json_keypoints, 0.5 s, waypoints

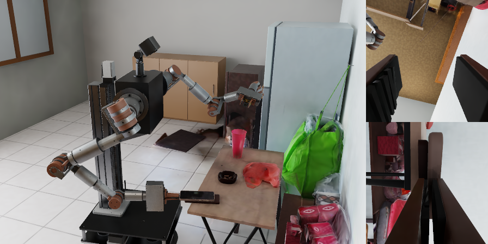R 340 -334 12, 99 16 0, 0 1 100, 3. L 634 197 342, -19 -97 -18, 95 -13 -28, 40. Base. Head 0 54. Camera 660 -1787 941, -18 92 -34, 98 19 0
{"right": {"points": [221.9, -354.1, 12.4, 340.3, -334.5, 1.1, 340.2, -334.2, 23.8]}, "left": {"points": [656.2, 312.6, 362.8, 662.0, 192.6, 333.3, 605.0, 200.7, 350.0]}, "base": [0.0, 0.0, 0.000], "head": [0.001, 0.951]}

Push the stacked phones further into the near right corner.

{"right": {"points": [245.9, -349.7, 11.6, 364.3, -330.2, 0.7, 364.2, -330.0, 23.1]}, "left": {"points": [656.1, 312.6, 362.8, 662.1, 192.7, 333.2, 605.0, 200.7, 350.0]}, "head": [0.000, 0.948]}
